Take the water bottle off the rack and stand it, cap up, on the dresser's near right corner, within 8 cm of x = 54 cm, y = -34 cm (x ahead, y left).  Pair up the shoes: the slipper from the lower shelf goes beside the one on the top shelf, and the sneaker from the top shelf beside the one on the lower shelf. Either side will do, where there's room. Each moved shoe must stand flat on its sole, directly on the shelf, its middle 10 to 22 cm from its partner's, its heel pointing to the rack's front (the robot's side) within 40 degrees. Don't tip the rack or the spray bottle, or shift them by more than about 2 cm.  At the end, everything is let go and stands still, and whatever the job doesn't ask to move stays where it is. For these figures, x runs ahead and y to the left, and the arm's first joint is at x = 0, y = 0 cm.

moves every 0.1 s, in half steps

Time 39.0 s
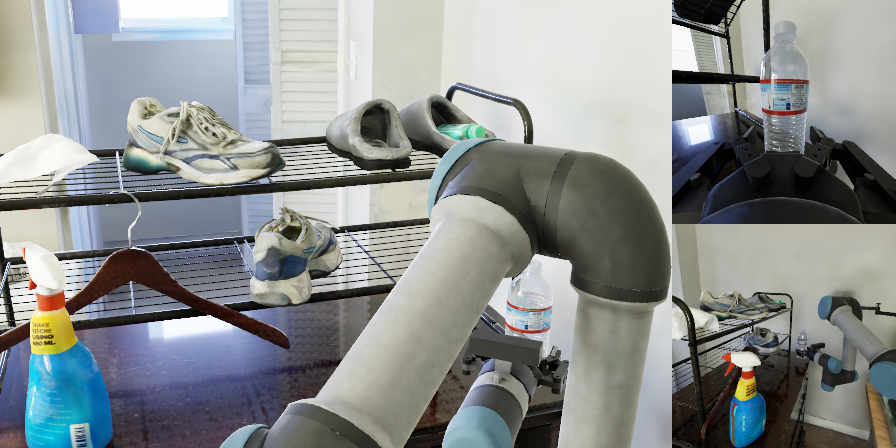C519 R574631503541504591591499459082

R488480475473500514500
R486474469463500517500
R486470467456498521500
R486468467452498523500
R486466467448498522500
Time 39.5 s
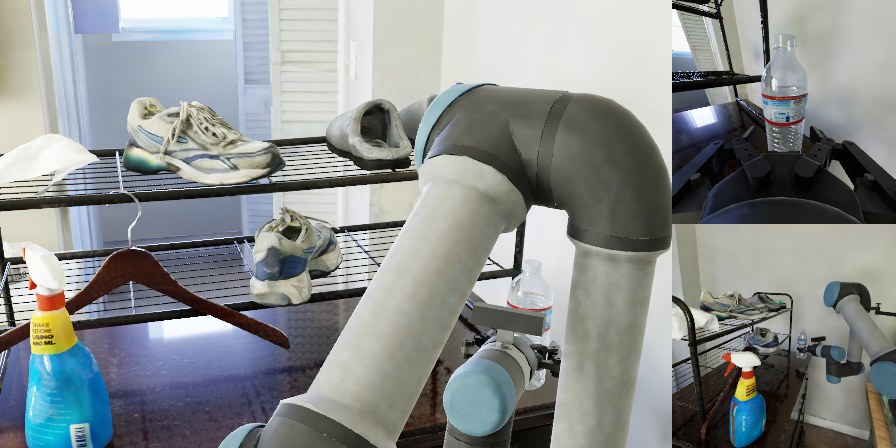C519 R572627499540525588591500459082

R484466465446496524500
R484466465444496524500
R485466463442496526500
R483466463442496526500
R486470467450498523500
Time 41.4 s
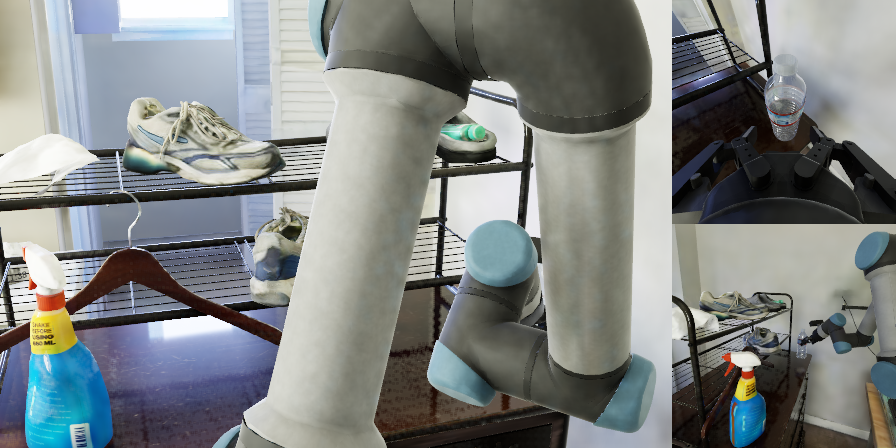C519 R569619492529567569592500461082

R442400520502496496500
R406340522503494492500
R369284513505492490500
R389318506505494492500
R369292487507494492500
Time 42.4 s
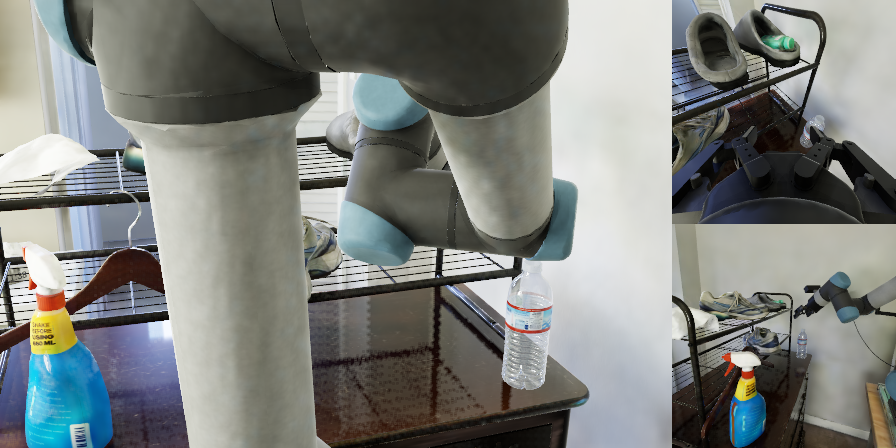C519 R537570489529561573594496466082

R435402457504498496500
R460440471
R479466485
R490484493
R496492498
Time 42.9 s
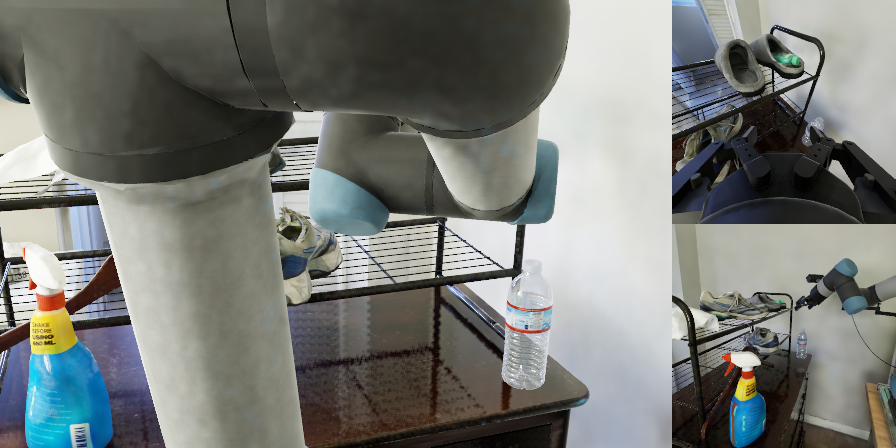C519 R530560484529560575594495467082

R500494500
hold
hold
hold
R500500506500498500500
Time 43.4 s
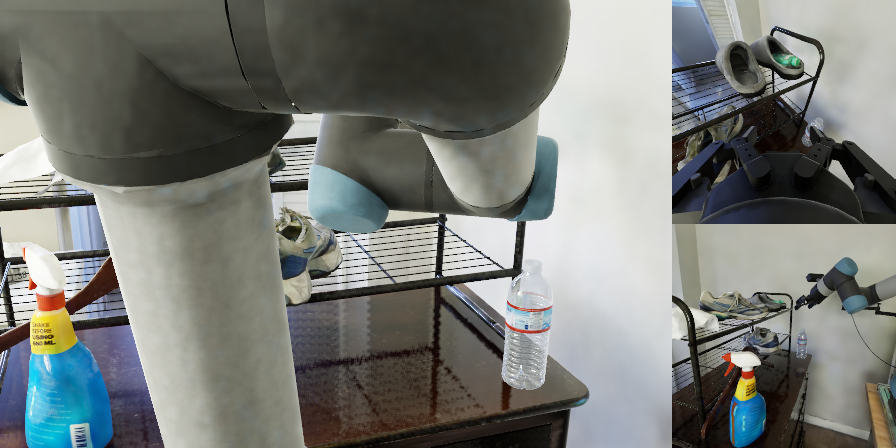C519 R530559484529560575594495467082

R495496516496494498500
R488488533492488495500
R476480556486482493500
R465472578479474491500
R449464599473466486500
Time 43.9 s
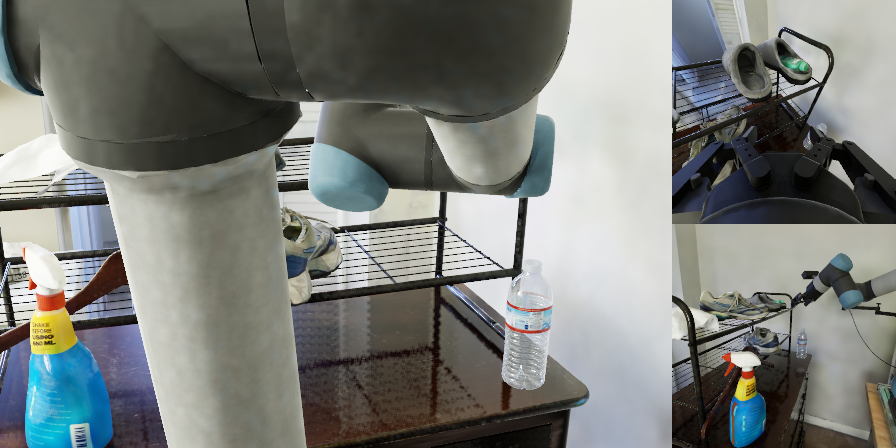C519 R528557490526563574596491474082

R434456614469458484500
R419452627465452482500
R403448634461444481500
R386446635457440479500
R371444631455434479500
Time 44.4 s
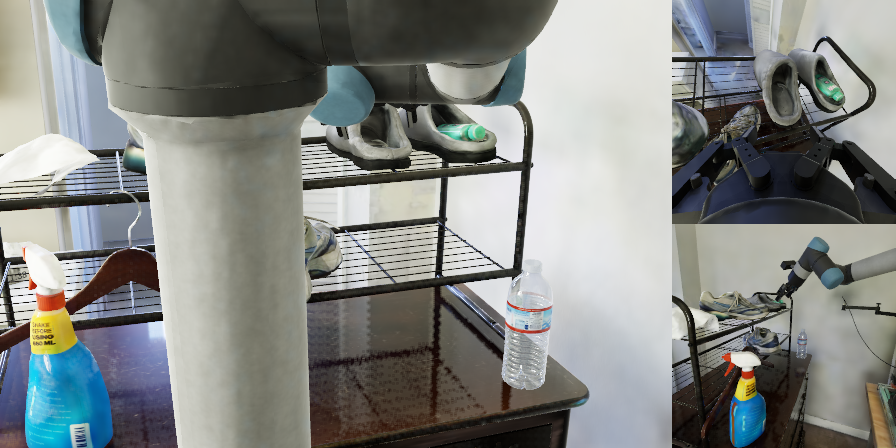C519 R516549509515574566598480501082

R357444624455430477500
R344448614455426477500
R335452601457424477500
R328456584457422479500
R325462566459422481500
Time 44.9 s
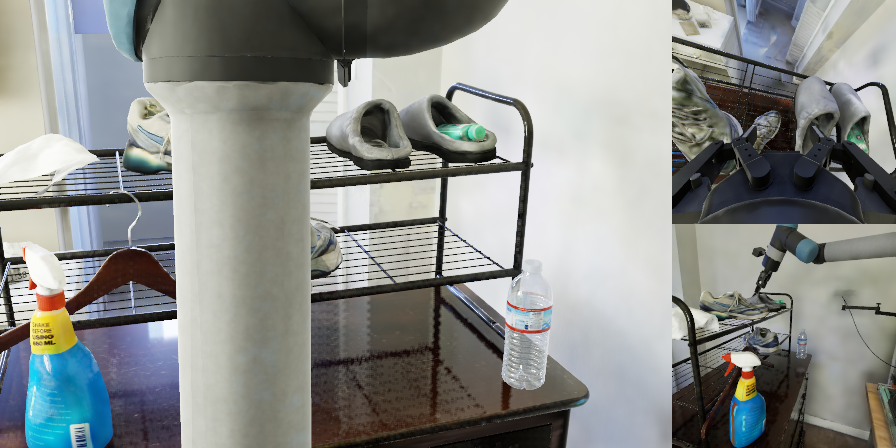C519 R493540526502586551587473542082

R324468548461422481500
R330474530463426483500
R337480513465428486500
R348484500467434486500
R360490488471438488500
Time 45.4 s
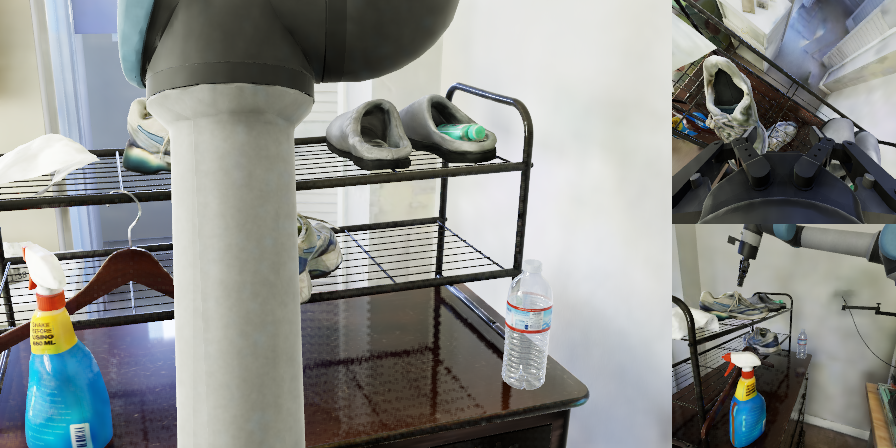C519 R468534530494594533562478576082

R377494483475446490500
R395500481478454492500
R417502480482462495500
R439504484486472497500
R461506489490482497500
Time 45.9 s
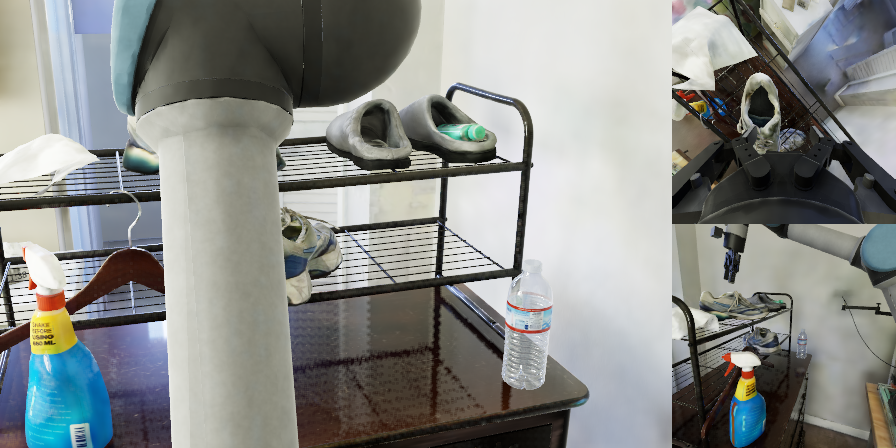C519 R454533527491597521542485589082

R476508494494490500500
R486508499496494500500
R492508501
R496508502
R496508502
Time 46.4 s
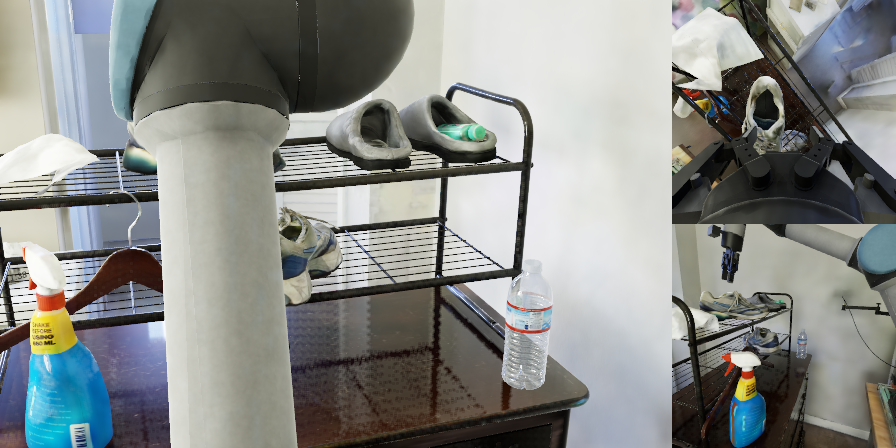C519 R452533526491598519539486591082

R498508502
R498506502
R500504502
hold
hold
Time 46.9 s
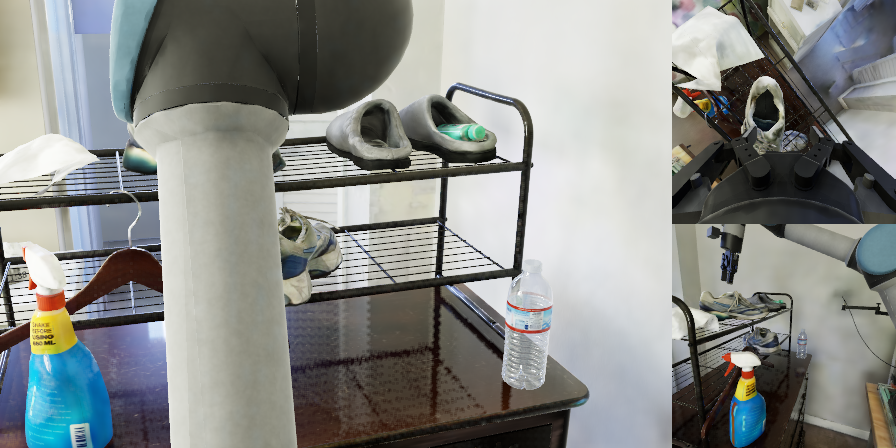C519 R451534527491598518538487591082

hold
hold
R498510502500502496460
R494522504499502492460
R491532507497504490460
R489542507495504488490
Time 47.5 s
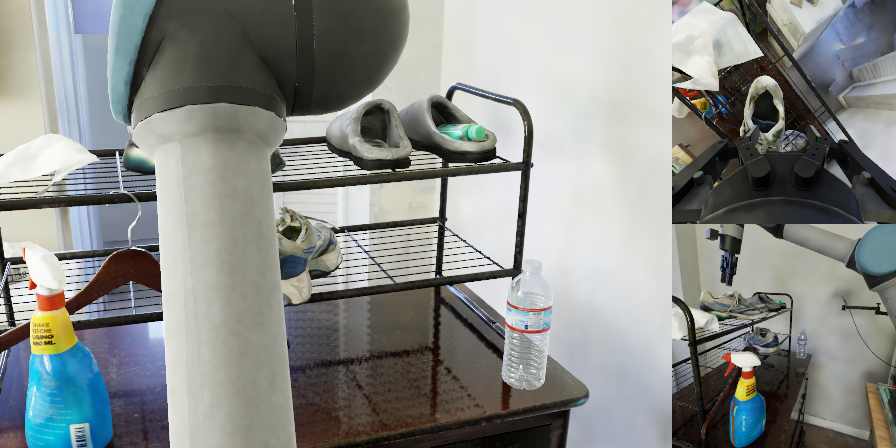C519 R451536527493598518539486591068

R487546509495504488467
R487546509493504487481
R487546509493504487494
R489546507495504490500
R494546506497502492500
